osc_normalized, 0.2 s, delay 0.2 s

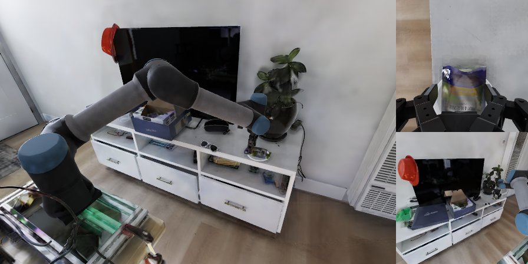R 711 -433 42, -1 3 -100, 100 4 -1, 70. Camera -180 -632 698, 73 44 -52, 48 -87 -6

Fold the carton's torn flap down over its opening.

[0.004, 0.044, 0.229, 0.000, 0.000, 0.000, -0.64]
